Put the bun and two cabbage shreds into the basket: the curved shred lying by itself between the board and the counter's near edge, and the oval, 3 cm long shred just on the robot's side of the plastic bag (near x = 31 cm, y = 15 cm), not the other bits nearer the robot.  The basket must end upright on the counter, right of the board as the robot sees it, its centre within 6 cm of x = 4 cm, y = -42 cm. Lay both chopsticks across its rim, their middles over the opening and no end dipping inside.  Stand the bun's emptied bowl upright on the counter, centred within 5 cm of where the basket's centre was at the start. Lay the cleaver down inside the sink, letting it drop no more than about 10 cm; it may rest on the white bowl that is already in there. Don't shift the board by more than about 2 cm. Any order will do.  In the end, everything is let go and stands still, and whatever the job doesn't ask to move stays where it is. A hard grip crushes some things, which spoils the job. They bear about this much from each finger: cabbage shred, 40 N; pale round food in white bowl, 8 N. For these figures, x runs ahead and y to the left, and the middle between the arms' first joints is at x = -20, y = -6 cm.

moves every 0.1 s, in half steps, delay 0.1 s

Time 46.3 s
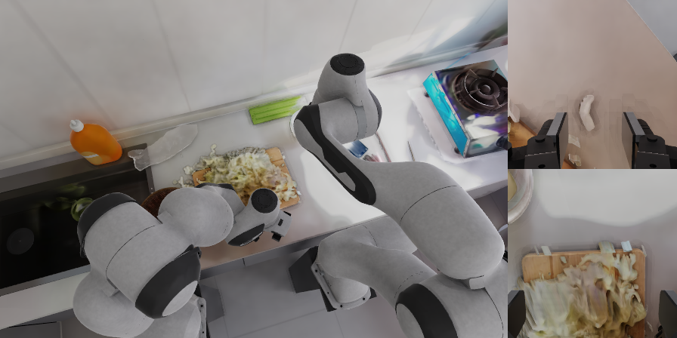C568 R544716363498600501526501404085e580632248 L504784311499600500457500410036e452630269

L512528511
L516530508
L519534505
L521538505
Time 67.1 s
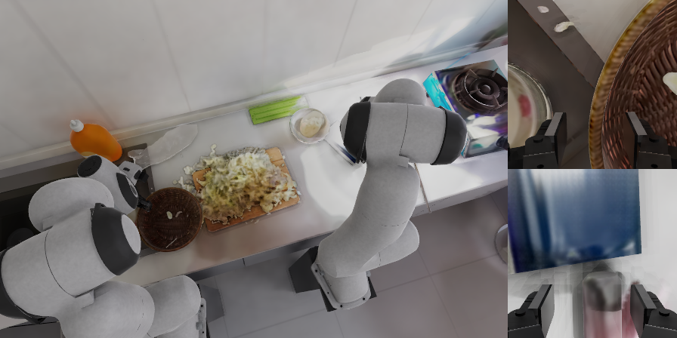C568 R611789381503600496582500557050e568637326 L400779329512599495590487459038e426628266

R505508497
hold
R498494500
R496492499
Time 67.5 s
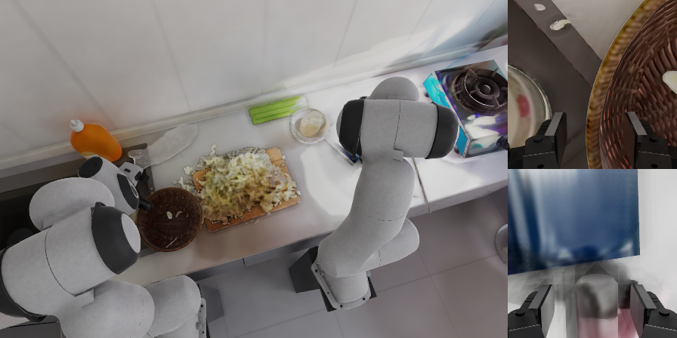C568 R612791380504600494582500557050e568639329 L401779329512599495590487459038e426628266

R496492499
R496492499
R496492499
R494492499
R494492499
R494492499
R495494497
R495496495
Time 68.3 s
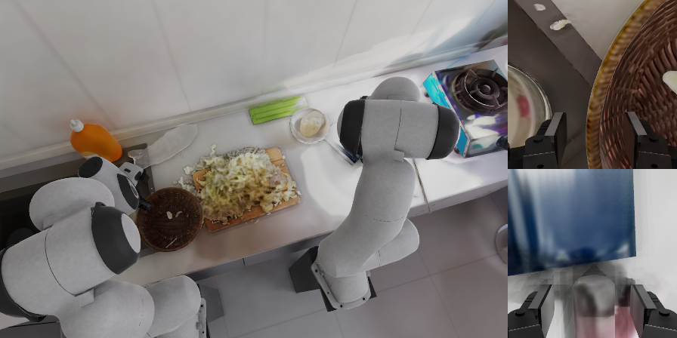C568 R612790381504600496582499557050e568638328 L401779329512599495590487459038e426628266

R496498491
R498500491
R498502493
R499500496
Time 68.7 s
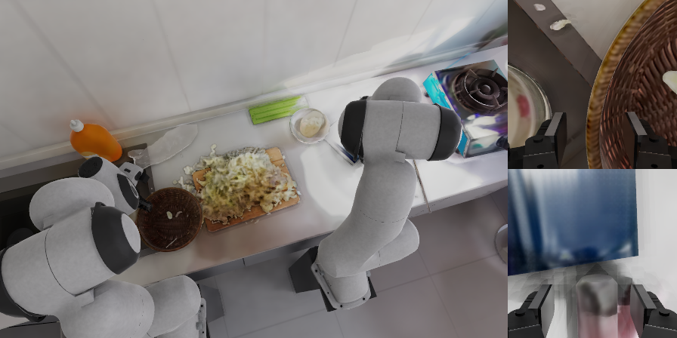C568 R612790380503600496582500557050e568638327 L401779329512599495590487459038e426628266

hold
hold
R502500500500500500460 L500496500500500500462
R502500500500500500460 L500496500500500500462
